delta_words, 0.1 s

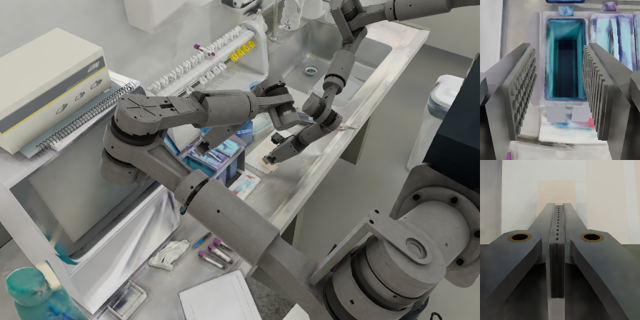R 84 938 872, -45 81 37, 65 0 76, 0. L -92 724 717, -46 82 33, 58 0 82, 28. Camera 961, 0 73 68, 100 0 0

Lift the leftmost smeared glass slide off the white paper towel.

R right 6 near 6 tipaway 0 L right 0 open 1
